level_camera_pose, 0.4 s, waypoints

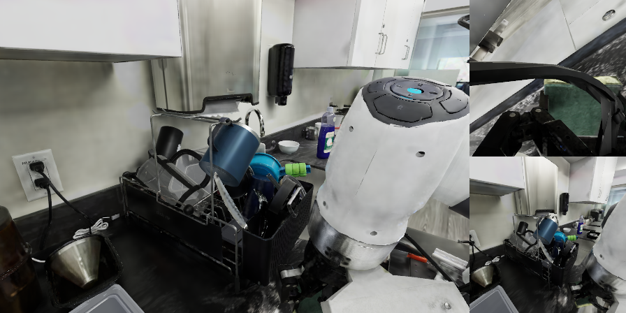R 124 347 266, -3 97 26, -99 0 -13, 66. Camera 570, 0 34 94, 100 1 0
R531587317497597526401500487066

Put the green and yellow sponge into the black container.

R559583345531592523406534492025
